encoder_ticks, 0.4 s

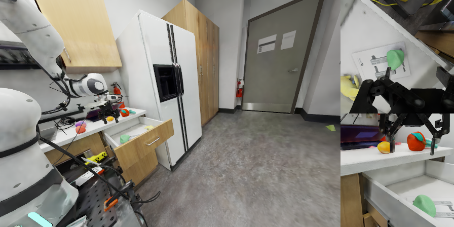R joints 45 1 5 -143 1 144 7, 294 359 225, -2 0 -100, -67 75 1, 89. Camera 193 -447 452, 62 72 -31, 72 -68 -15
2560,2062,2108,415,2061,3687,2133,89

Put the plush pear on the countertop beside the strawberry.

2545,2151,2075,461,2035,3742,2282,89
